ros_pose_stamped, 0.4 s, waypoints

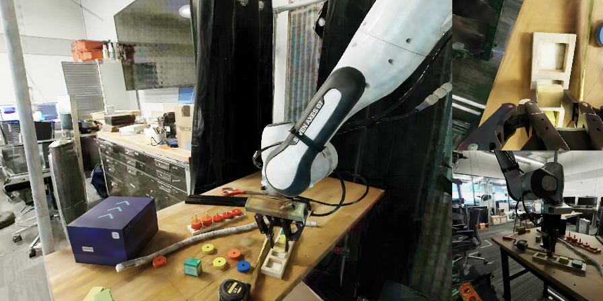R 427 -33 43, -2 -1 -100, 94 35 -2, 32. Camera 93 461 471, 71 -65 -25, -68 -73 -5
pose: {position: {x: 0.4271, y: -0.0326, z: 0.0426}, orientation: {x: -0.571, y: -0.821, z: 0.012, w: 0.004}}
gripper: {position: 0.0319}

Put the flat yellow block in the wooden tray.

pose: {position: {x: 0.4326, y: -0.0364, z: 0.0454}, orientation: {x: -0.576, y: -0.817, z: 0.004, w: -0.001}}
gripper: {position: 0.0002}
